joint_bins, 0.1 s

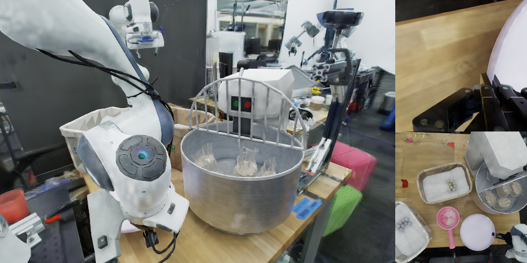R joints -14 11 -15 -154 52 142 -68, 317 -112 70, 7 46 -88, 16 87 47, 6. Camera 218 -506 508, 54 74 -40, 80 -60 -4

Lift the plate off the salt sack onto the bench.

128 133 129 131 132 129 125 0
